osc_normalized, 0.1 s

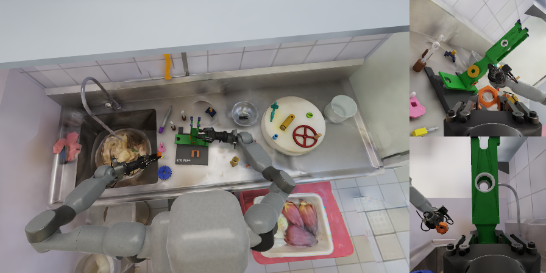R 502 -6 160, 13 97 22, 99 -13 0, 28. L 391 197 160, 34 -92 -18, -61 -36 70, 34. Camera 75 -44 1285, 34 -2 -94, -10 -100 -2

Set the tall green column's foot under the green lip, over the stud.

[-0.003, 0.002, 0.002, 0.000, 0.000, 0.000, 1.00, 0.000, 0.000, 0.000, 0.000, 0.000, 0.000, 1.00]
